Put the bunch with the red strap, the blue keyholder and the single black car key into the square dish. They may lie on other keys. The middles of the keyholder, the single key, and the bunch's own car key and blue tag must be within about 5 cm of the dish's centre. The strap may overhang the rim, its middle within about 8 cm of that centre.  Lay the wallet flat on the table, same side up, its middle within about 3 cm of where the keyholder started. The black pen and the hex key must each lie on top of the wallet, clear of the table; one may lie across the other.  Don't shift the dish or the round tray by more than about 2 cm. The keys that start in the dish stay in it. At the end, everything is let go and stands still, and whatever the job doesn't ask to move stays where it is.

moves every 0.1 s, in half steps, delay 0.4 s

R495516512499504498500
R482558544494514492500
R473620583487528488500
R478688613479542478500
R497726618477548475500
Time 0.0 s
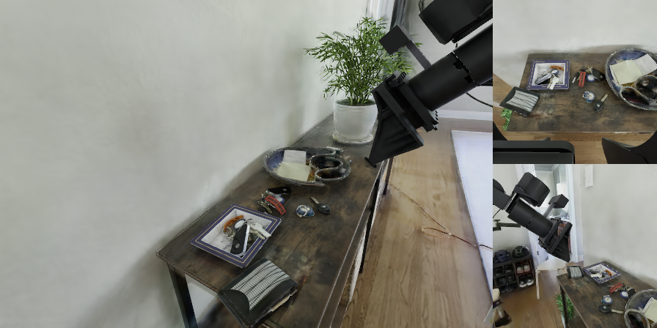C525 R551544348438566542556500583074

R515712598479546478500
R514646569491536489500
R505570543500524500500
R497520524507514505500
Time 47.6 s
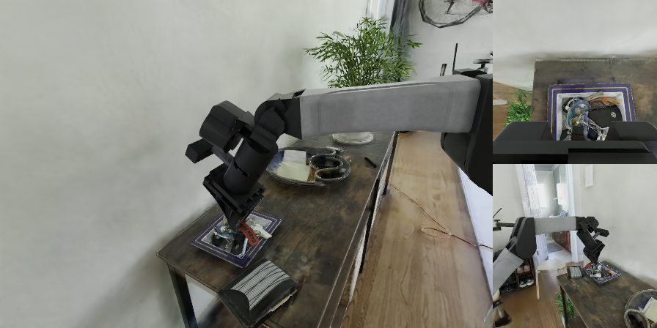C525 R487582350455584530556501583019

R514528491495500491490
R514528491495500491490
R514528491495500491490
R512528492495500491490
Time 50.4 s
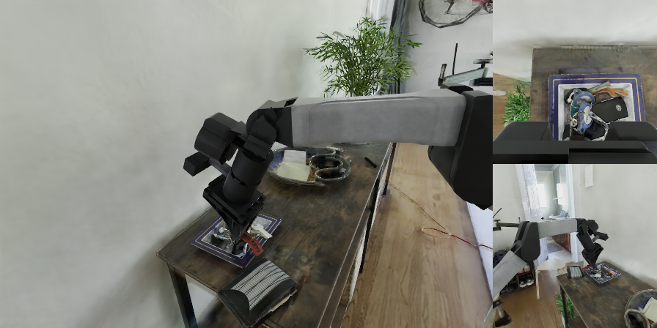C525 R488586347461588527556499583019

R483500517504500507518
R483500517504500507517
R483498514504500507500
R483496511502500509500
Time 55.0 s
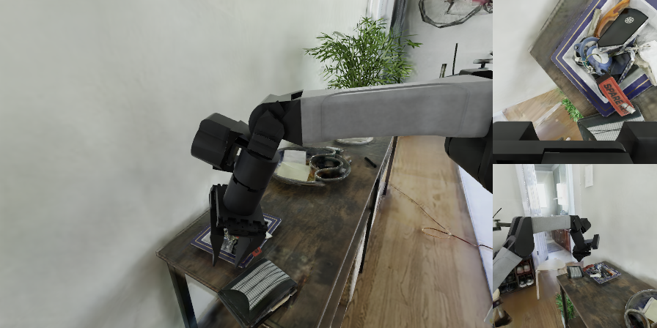C525 R483581324462592510592536515036

R477466457464548507500
R482468466471536506500
R481464469475530508505
R482464473478528508505
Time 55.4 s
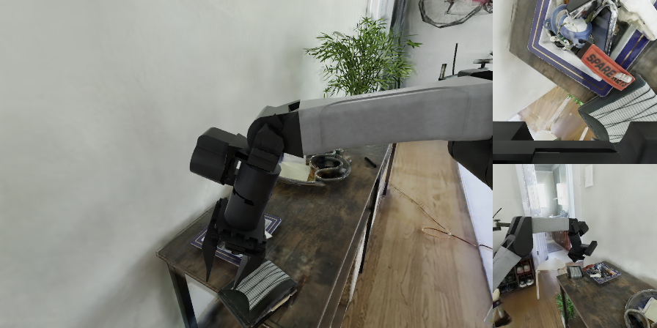C525 R482583318464593503593536488042

R484468472477528507500
R485466473480522507500
R482464473481522508500
R484466475482522507500
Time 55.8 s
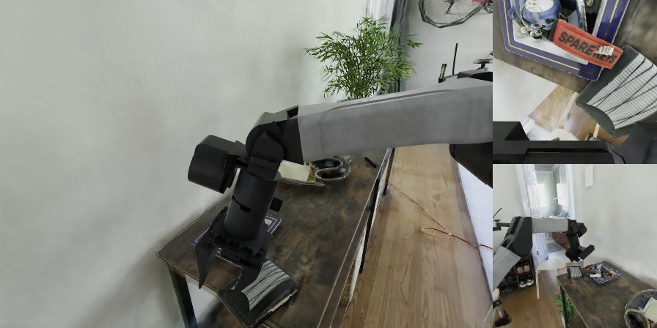C525 R480584314466594498589532467049

R486468478485516507500
R487466482489510509500
R488466486492506509500
R491466489495504510500
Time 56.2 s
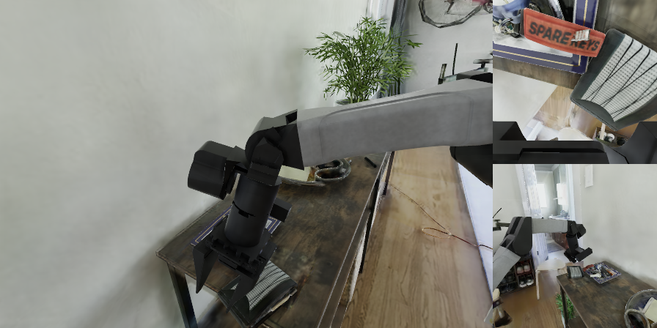C525 R480585312467594495585527455051

R491464489496502511500
R491464489496502511500
R489464491498500510500
R489468493499500508500
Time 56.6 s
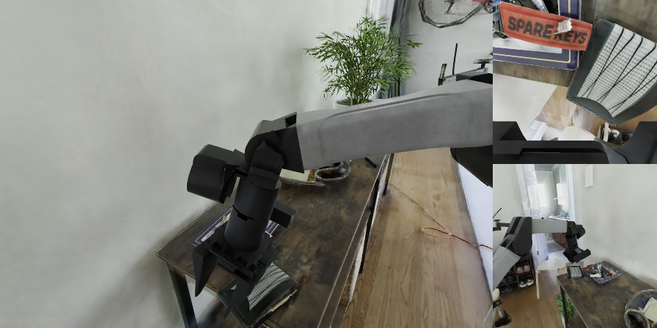C525 R479585310467594493583525449051

R492482496
R494490500
R494492502
R497494503
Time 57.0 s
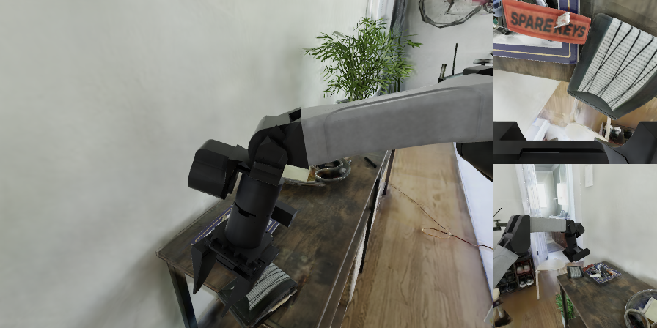C525 R479582309465593492581526448051

hold
R501504502
R503504500
R501506502
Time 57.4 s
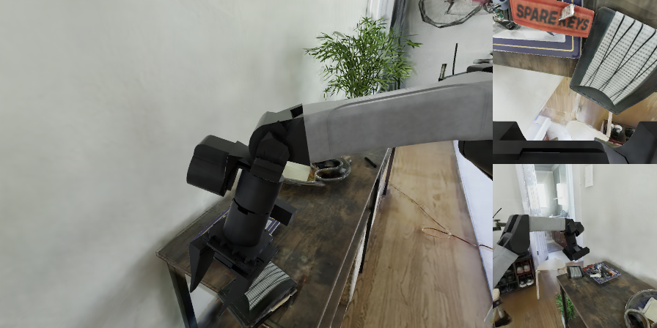C525 R478580309463593492581528448051

R501504502
R501504502
R503506500
R504508502
R503508500
R504508502
R506530500499500493500
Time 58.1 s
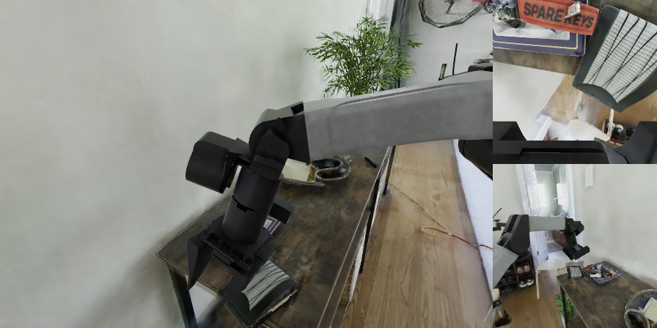C525 R477579309462592492581528448051

R506550500498500488500
R507570499497500484500
R509590498497500481500
R510596497496500480500
R512588498497500481500
R509566498497500487500
R507548499498500488500
R507536499498500491500
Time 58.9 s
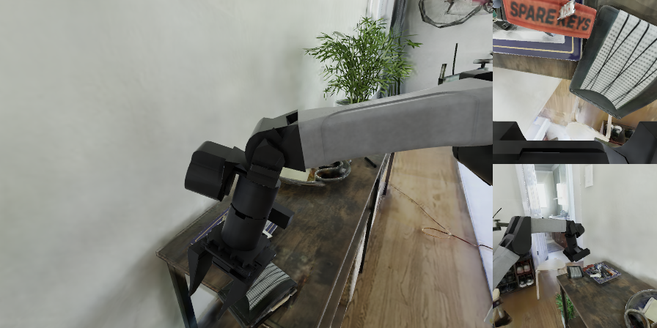C525 R478584309465593491581525448051

R506536498498500491500
R515536506501500489500
R523536515506502485500
R532534523509504482500
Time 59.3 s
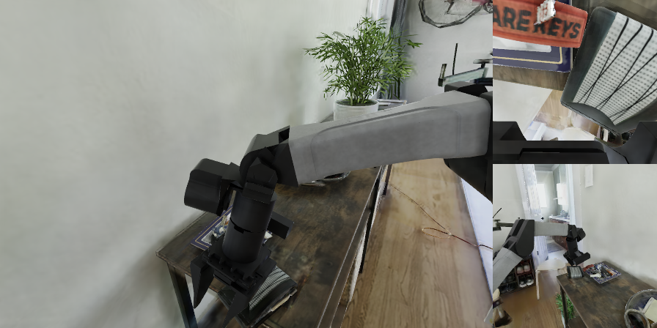C525 R478590309469595491582522448051

R539528530510504481500
R546526532510506478500
R554524539511508475500
R559522545512512474500
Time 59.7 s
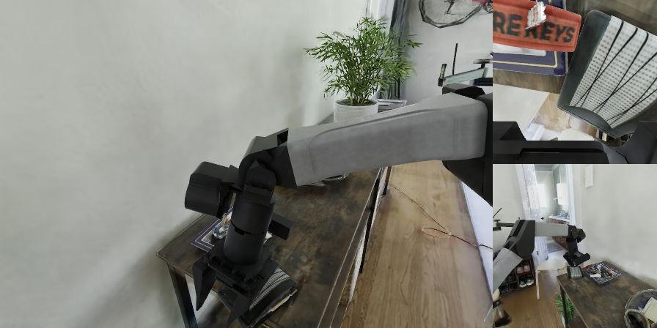C525 R479591309472596491583520448051

R565520549512514471500
R579520559514514467500
R589520568517514465500
R599522576519512463500
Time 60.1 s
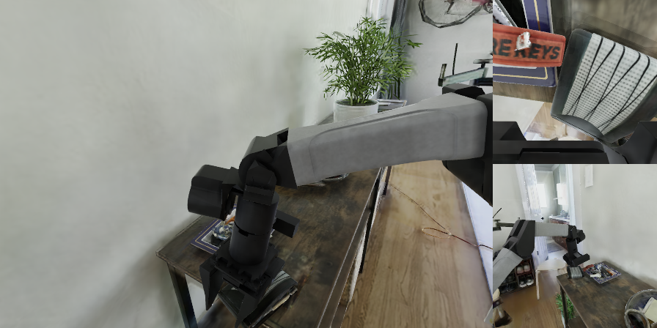C525 R483593310477597494583516447051

R601522579520510462500
R605522584520502462500
R611524587520494462500
R614522595521486463500
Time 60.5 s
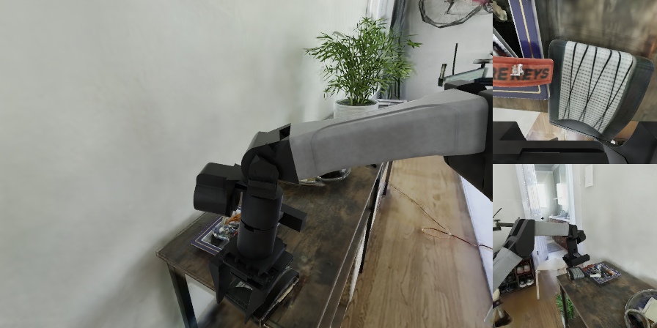C525 R488593314484599497582512444051

R615522602523484462500
R612520607523482465500
R605518608523482468500
R599516610524480469500
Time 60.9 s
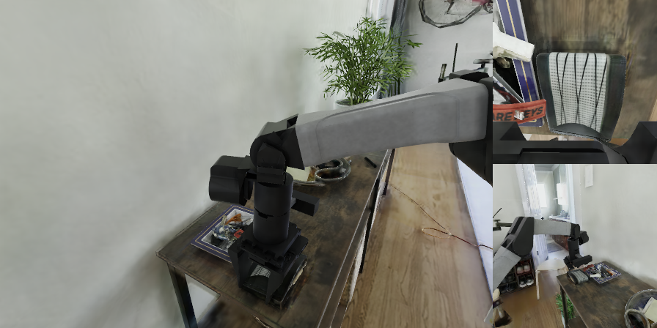C525 R497593321493600501582506444051

R591514614525480474500
R584512615525478477500
R579512612523480478500
R565512592520484480500
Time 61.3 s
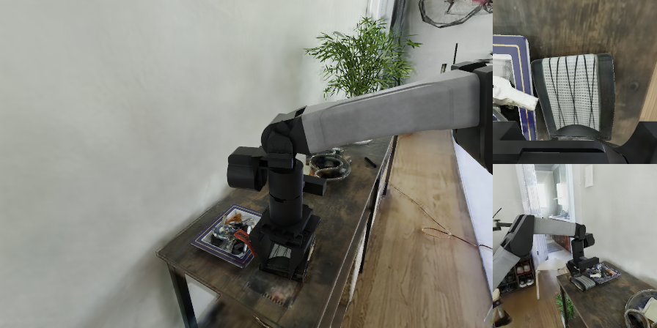C525 R507594333502600506586501449051

R557512586521484482500
R550512581523484483500
R547510581522484486500
R544510580522486486500
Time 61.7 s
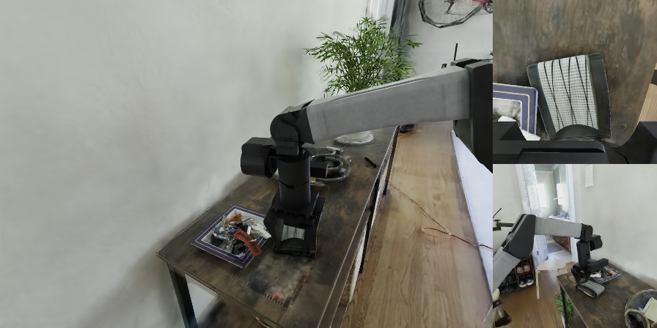C525 R515594345507599511591498458051

R541512573521492488500
R536512567519494489500
R532512562518494490500
R532512562518494490500
